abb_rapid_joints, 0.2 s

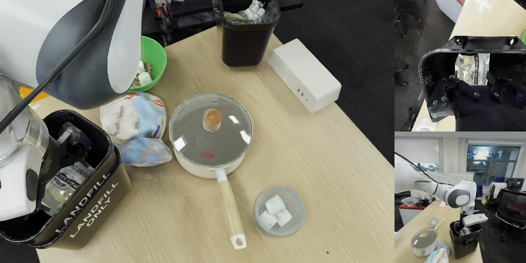R joints -19 52 -18 -66 14 115 -78, 650 -391 148, -3 -1 -100, -65 76 1, 83. Camera 848 -225 632, -43 12 -89, 27 96 0
MoveAbsJ [-19.4,52.3,-17.6,-66.4,14.2,114.8,-78.1], vmax, fine, tool0;
g_MoveTo 83.0;

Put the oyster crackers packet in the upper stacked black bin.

MoveAbsJ [-19.8,53.2,-16.4,-69.4,15.6,120.0,-79.2], vmax, fine, tool0;
g_MoveTo 82.9;
